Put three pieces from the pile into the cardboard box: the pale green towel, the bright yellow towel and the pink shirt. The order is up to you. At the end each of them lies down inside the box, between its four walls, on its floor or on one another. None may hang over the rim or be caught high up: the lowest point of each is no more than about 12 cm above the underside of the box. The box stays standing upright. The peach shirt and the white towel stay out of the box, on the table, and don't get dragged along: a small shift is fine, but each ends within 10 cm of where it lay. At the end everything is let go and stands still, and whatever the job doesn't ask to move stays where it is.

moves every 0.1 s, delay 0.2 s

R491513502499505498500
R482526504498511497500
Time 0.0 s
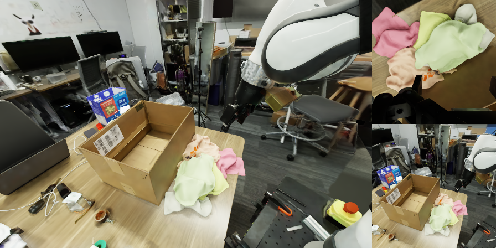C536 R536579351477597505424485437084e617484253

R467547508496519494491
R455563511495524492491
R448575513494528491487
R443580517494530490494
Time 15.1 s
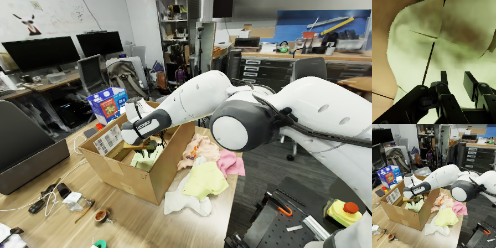C536 R438652386494600499400494496033e534544322

R502508499503500496500
R503508499503501496500
R502508499502501497500
R502506499502501498500
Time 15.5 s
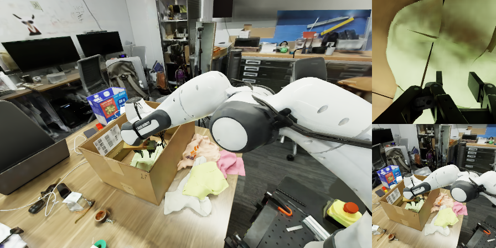C536 R438653386495600500400495495036e534545322

R501502500
R501500501
R501498501
hold
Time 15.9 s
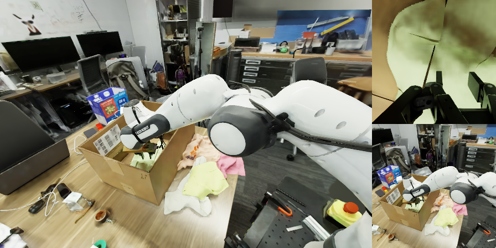C536 R438655385497600502400497496036e533546321

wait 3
R500482499
R500465499
R501440499
R503421497
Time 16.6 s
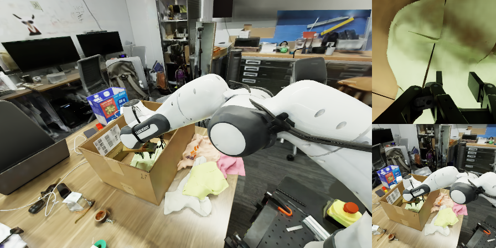C536 R437652386496600503400496496036e533543321

R507410493499500500500
R509406490
R512407486
R514410483497500499500
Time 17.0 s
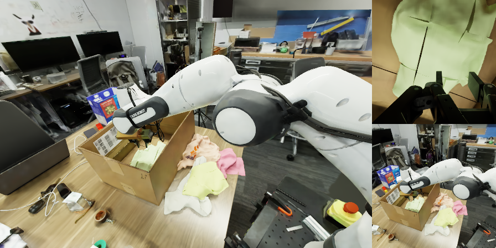C536 R436628389494600506400495496036e536534319

R525417477497498500500
R536424472496497500500
R558443462496490499500
R576459456495482498500
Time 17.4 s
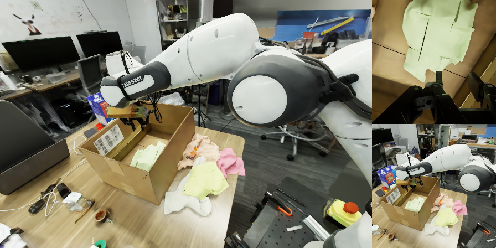C536 R438601388494599508400494497036e542519315

R590478450495477497507
R595491446496474499507
R597500443496473499509
R600507439496472499500
